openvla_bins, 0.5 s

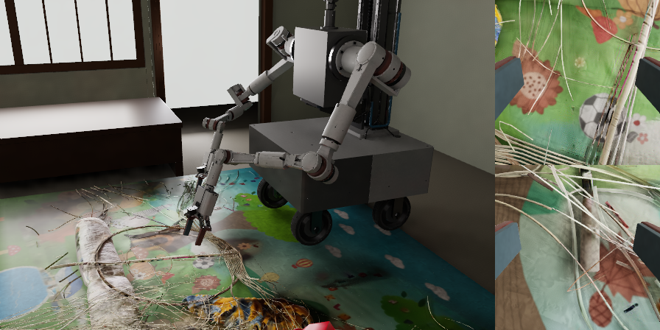R -207 132 2140, -27 96 -1, -56 -15 82, 78. L -197 264 1675, -33 94 10, -57 -28 77, 78. Camera 960, 0 -94 -34

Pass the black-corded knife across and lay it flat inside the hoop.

141 179 164 135 131 116 255 128 128 128 128 128 128 255
